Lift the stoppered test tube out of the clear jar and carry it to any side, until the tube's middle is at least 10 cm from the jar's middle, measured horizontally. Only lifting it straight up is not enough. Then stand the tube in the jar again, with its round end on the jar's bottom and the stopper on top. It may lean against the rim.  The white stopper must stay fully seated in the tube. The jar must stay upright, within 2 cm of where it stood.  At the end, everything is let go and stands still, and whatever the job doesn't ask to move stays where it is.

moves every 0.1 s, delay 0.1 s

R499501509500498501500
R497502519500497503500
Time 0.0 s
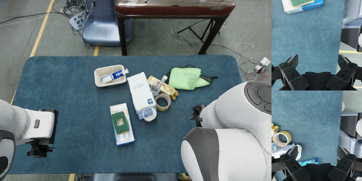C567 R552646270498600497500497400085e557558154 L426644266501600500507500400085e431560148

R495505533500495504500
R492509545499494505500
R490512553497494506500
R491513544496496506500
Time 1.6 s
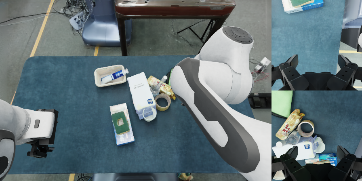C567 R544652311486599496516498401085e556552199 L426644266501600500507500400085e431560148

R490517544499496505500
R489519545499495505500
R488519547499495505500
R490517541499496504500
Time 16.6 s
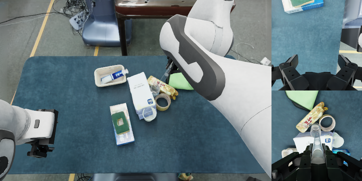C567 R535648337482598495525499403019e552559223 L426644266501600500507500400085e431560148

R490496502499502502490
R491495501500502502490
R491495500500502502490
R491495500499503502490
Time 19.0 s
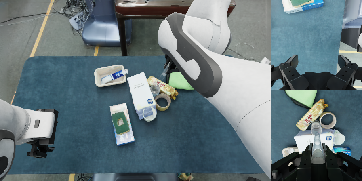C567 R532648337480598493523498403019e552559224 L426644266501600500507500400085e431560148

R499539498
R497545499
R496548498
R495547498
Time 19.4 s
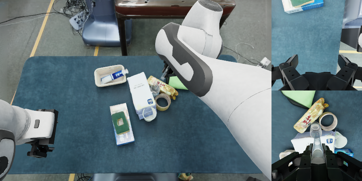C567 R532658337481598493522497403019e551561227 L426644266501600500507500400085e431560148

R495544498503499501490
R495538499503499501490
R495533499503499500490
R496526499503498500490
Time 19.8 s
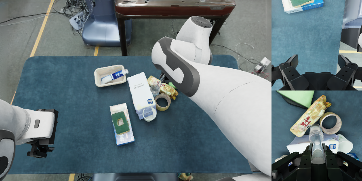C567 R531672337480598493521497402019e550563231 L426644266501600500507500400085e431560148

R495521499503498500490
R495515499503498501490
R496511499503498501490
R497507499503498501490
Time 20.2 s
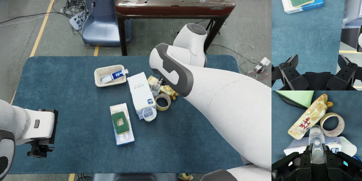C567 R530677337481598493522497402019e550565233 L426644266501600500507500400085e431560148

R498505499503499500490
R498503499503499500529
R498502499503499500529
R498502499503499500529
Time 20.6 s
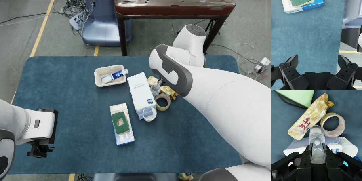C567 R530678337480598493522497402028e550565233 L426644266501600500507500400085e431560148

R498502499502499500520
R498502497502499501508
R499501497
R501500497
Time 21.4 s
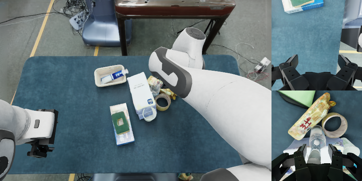C567 R530679337480598495523500403048e550565233 L426644266501600500507500400085e431560148

R499497498
R500494498499499500512
R502491499499500500512
R506479500499500499523
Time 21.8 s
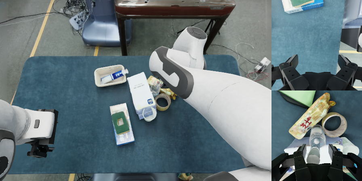C567 R530678337480598496523501403060e550564232 L426644266501600500507500400085e431560148

R509468500499500499512
R513455501498500499524
R516446502498500499513
R518447504498500498512
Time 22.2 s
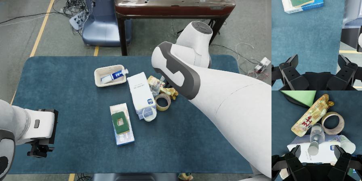C567 R531667337478597496523501403084e551562228 L426644266501600500507500400085e431560148

R518453505498500498500
R515471504498500497500
R512487503497499496500
R510499503497499496500
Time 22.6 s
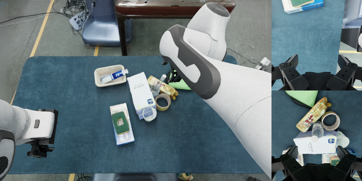C567 R533654337476597497522503403085e553559224 L426644266501600500507500400085e431560148

R508504503497499496500
R509505503497499496500
R509505503497499496500
R507504504498500496500
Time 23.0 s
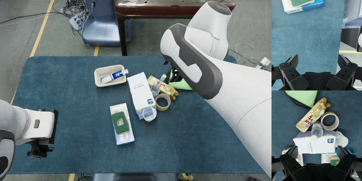C567 R534655337478597496523501403085e553559224 L426644266501600500507500400085e431560148

R505503506498500497500
R501503506
R499502505
R498501503
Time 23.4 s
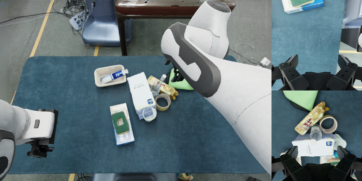C567 R536656338480598494524499403085e553560226 L426644266501600500507500400085e431560148

R498500501
hold
R500498498
R501498498
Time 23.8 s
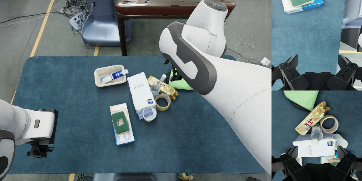C567 R535656339480598494523499403085e552561227 L426644266501600500507500400085e431560148

R501498498
R501498498
R500498498
R500498498
R500498498
R500498498
R500498498
R500498498
R500499498
R500500498
R500501498
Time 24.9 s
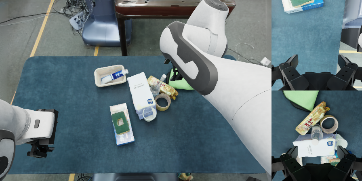C567 R536655339480598494523499403085e552561226 L426644266501600500507500400085e431560148

R500501498
R500501498
R500501498
R500501498
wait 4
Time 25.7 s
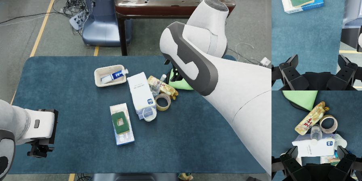C567 R536656338480598494523499403085e552560226 L426644266501600500507500400085e431560148

hold
hold
hold
hold
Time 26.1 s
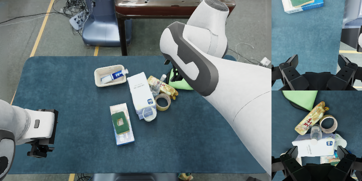C567 R536655338480598494523499403085e552560226 L426644266501600500507500400085e431560148

done
